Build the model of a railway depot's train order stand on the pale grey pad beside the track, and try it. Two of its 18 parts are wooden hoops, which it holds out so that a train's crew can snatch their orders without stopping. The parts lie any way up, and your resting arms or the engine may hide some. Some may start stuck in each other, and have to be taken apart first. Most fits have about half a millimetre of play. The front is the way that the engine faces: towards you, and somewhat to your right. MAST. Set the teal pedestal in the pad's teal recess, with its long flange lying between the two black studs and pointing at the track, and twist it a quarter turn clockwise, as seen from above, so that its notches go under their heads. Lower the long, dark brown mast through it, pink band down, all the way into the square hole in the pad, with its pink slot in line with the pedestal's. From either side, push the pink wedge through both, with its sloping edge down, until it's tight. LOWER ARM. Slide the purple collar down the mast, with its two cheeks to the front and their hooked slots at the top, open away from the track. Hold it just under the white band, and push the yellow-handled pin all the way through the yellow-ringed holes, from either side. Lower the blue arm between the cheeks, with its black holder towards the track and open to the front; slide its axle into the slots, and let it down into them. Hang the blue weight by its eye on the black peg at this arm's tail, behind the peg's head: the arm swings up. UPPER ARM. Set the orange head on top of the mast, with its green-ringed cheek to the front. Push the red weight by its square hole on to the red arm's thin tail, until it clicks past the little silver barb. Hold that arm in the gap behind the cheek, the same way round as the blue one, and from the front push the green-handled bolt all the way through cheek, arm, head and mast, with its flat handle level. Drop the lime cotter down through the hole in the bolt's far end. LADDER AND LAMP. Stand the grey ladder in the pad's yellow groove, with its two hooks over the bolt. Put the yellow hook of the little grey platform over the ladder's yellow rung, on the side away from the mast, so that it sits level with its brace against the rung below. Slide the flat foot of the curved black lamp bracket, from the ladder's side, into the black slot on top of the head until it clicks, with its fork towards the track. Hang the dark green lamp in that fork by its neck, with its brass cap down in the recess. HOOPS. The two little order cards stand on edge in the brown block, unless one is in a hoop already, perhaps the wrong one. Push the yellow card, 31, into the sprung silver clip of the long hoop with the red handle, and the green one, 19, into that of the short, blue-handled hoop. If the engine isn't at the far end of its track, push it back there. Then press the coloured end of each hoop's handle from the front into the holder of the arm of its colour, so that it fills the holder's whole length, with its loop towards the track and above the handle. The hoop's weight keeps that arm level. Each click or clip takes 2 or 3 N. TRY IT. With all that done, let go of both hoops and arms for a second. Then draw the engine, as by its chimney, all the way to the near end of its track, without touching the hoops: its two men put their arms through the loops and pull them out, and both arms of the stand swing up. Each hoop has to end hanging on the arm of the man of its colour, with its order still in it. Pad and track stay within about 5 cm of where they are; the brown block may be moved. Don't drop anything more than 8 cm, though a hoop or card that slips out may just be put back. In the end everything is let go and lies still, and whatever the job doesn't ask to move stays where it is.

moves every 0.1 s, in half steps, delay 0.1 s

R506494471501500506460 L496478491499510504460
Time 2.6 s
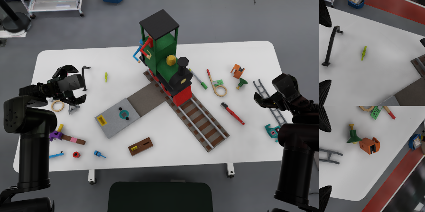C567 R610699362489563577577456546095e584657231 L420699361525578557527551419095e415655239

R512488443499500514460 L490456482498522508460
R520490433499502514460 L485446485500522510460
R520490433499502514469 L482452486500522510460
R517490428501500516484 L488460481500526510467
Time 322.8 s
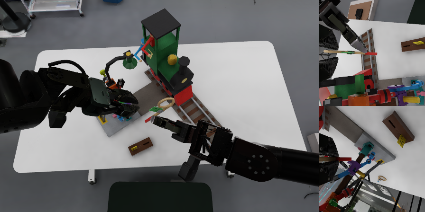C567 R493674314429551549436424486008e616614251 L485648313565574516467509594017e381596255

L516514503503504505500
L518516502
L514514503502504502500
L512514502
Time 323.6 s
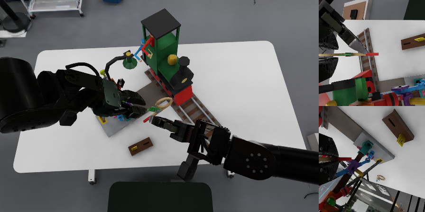C567 R492674314429551548436424485008e615615251 L490652314563576515471505595017e385598259

L504504499
hold
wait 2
L507510506
L513516507498498500500
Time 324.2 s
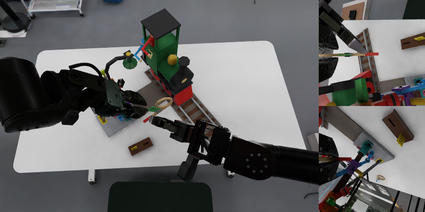C567 R492674314429551548436424485008e615615252 L491653314563576515472505596017e385598260

L515518507
L513514505
L507508504
L508508502
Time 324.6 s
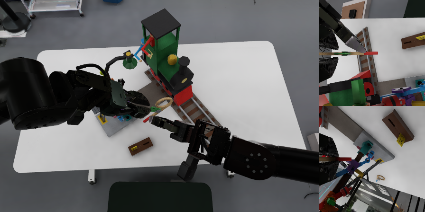C567 R492674314429551548436424485008e615615252 L493656315563576514471506596017e387600262

L509510504
L512512502
L510510502
L508504502
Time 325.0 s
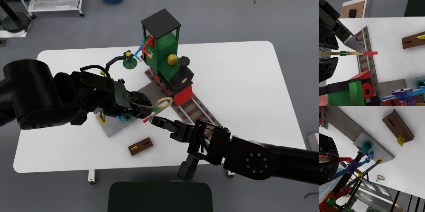C567 R492674314429551548436424485008e615615252 L494658315563576514471506596017e388601263

L504500503
hold
hold
hold
L502500500500498498483
